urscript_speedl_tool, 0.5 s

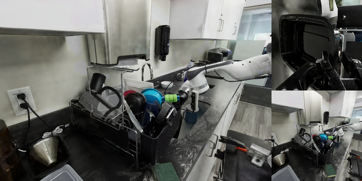R 202 373 670, -60 25 -76, -18 -97 -18, 30. Camera 570, 0 34 94, 100 1 0

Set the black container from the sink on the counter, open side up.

speedl(in_tool([0.000, 0.001, 0.001, 0.00, 0.00, 0.00]), a=5)
rq_move(168)
